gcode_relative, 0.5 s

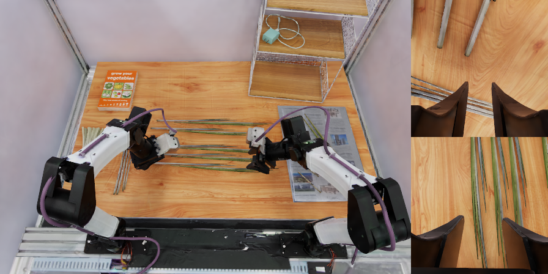R 254 -118 91, 14 82 -56, 99 -13 6, 46. L 255 240 50, 11 -20 -97, -94 -33 -3, 23. Camera -168 8 960, 50 2 -86, 2 -100 -2

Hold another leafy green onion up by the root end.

T1 G91 G1 X0.4 Y18.2 Z-3.2 A1.4 B-1.2 C2.9 S46.0
T2 G91 G1 X9.9 Y-15.5 Z-9.8 A0.2 B-0.1 C-9.1 S23.8
